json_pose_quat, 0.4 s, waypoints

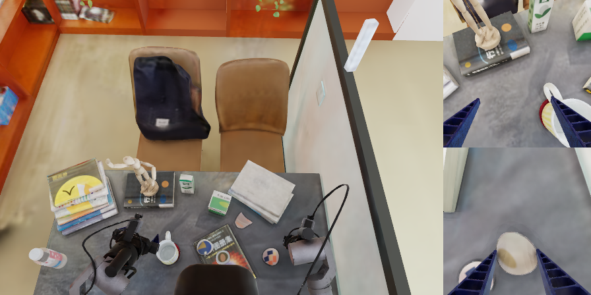R 299 -342 58, 29 -12 -95, -36 -93 0, 56. L 326 251 146, 66 -16 -73, -30 -95 -7, 103. Camera 80 -27 1278, 47 -1 -88, 1 -100 1
{"right": {"position": [0.299, -0.342, 0.058], "rotation": [0.031, 0.971, -0.180, 0.156], "gripper": 0.056}, "left": {"position": [0.326, 0.251, 0.146], "rotation": [0.025, 0.919, -0.152, 0.363], "gripper": 0.103}}

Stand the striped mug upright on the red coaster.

{"right": {"gripper": 0.044}, "left": {"position": [0.350, 0.306, 0.201], "rotation": [0.014, 0.937, -0.127, 0.326]}}
